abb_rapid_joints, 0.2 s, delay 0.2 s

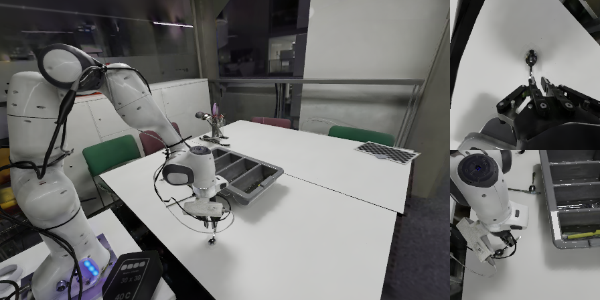R joints 6 18 -28 -146 28 159 -84, 396 -205 47, 1 1 -100, -59 81 1, 21. Camera 51 -684 650, 63 65 -42, 69 -72 -7
MoveAbsJ [5.5,17.5,-28.3,-145.8,28.0,159.4,-83.8], vmax, fine, tool0;
g_MoveTo 20.7;

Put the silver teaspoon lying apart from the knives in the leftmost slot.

MoveAbsJ [4.4,18.7,-27.4,-144.4,28.1,159.8,-84.1], vmax, fine, tool0;
g_MoveTo 21.5;
